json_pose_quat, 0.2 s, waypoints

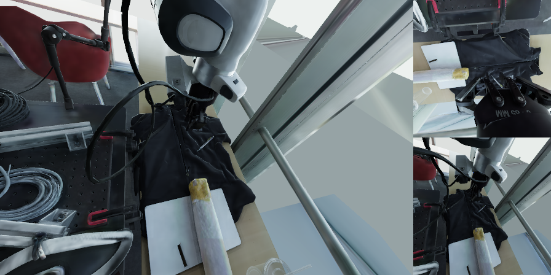R 516 79 246, -5 7 -100, 3 100 6, 36. Camera 374 -249 580, 40 58 -71, 92 -24 32
{"arm": {"position": [0.516, 0.079, 0.246], "rotation": [0.028, -0.015, -0.999, -0.032], "gripper": 0.036}}

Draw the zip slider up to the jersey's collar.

{"arm": {"position": [0.551, 0.055, 0.175], "rotation": [0.020, 0.002, -1.000, -0.024]}}
